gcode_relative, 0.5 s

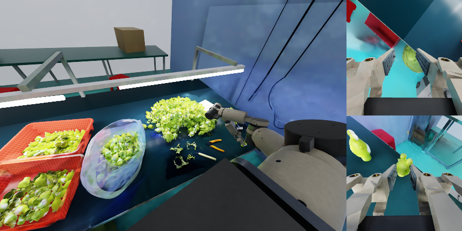R 230 -717 36, -73 -30 -61, -52 83 20, 25. L 364 783 168, 12 23 -96, 53 -84 -14, 42. Base. Head -32 43. Camera 114 -30 678, 61 -42 -67, -53 -85 5

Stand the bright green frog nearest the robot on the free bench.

T1 G91 G1 X-0.8 Y0.2 Z-1.8 A0.1 B0.2 C0.2 S19.2
T2 G91 G1 X0.0 Y0.0 Z0.0 A0.0 B0.0 C0.0 S43.0
